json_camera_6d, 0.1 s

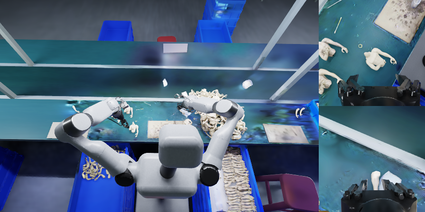R 176 15 1511, -19 17 97, 90 -37 24, 33. L -253 134 1312, 16 46 87, 51 71 -48, 87. Camera 1332, 1 -52 -85
{"right": {"position": [0.176, 0.015, 1.511], "rotation": [-0.403, -0.912, 0.082, 0.896, -0.374, 0.239], "gripper": 0.033}, "left": {"position": [-0.253, 0.134, 1.312], "rotation": [0.841, -0.526, 0.122, 0.515, 0.712, -0.478], "gripper": 0.087}}

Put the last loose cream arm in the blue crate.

{"right": {"position": [0.175, 0.017, 1.528], "rotation": [-0.403, -0.912, 0.080, 0.896, -0.375, 0.236], "gripper": 0.034}, "left": {"position": [-0.253, 0.134, 1.312], "rotation": [0.841, -0.527, 0.122, 0.515, 0.712, -0.478], "gripper": 0.088}}
